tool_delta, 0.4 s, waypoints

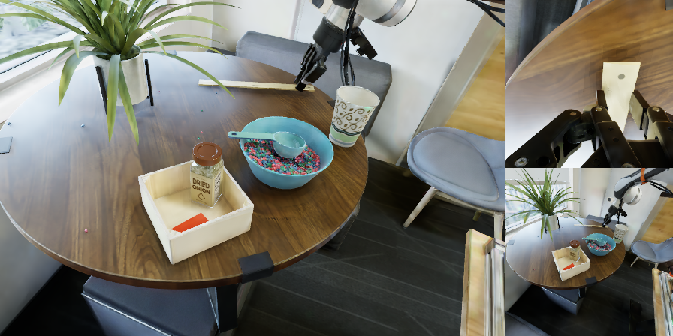R 172 390 784, -33 94 2, 0 2 -100, 29. Camera 419, 7 67 74, 99 -11 0

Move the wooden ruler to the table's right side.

R511495509501499509471
